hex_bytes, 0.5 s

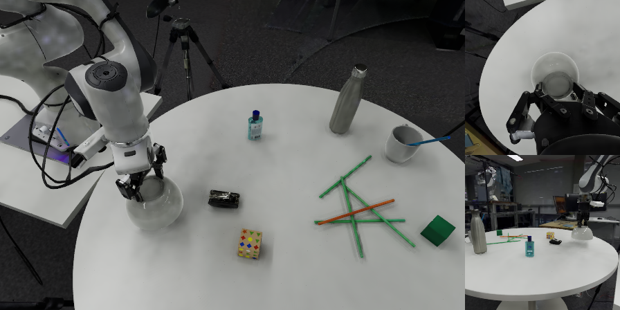R -210 664 454, 0 100 0, 51 0 86, 76. Camera 800, 0 76 65, 100 0 0

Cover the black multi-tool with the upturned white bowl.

7FA7FE80580080080097A
